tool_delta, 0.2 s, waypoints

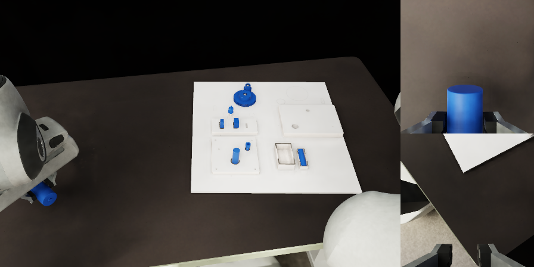R 462 588 431, 0 100 0, 46 0 89, 24. L -332 653 446, 0 100 1, 65 -1 76, 32. Camera 716, 0 73 68, 100 0 0

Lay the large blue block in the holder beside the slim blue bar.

R500500500500500500499 L471536470501499509490
